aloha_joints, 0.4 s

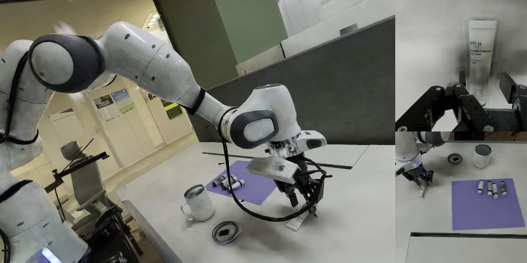R joints -38 60 7 -88 -10 144 -23, 576 -347 25, -2 2 -100, 7 100 2, 49. Camera 169 -671 429, 49 85 -19, 76 -53 -39
[-0.656, 1.046, 0.129, -1.530, -0.169, 2.517, -0.395, 0.55]

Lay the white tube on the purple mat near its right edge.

[-0.652, 1.069, 0.124, -1.517, -0.176, 2.553, -0.398, 0.55]
